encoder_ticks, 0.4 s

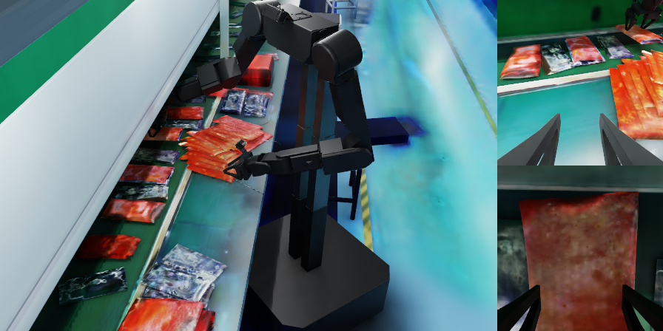R joints -4 36 -8 -55 -42 -11 53, 430 -588 57, 22 -17 -96, -63 -77 -1, 78. L joints -14 -9 -34 93 -6 -18 -7, 355 -66 134, 55 -75 -36, -81 -59 0, 41. Torso joints 0. Base. Camera 1147 1298 1225, -45 -69 -56, -84 54 0
2001,2460,1962,1425,1566,1920,2656,78,1886,1951,1659,3101,1982,1843,1973,41,0,0,0,2048

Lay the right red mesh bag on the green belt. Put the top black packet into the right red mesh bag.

1980,2466,1963,1468,1566,1934,2629,36,1886,1951,1659,3101,1982,1843,1973,41,0,0,0,2048
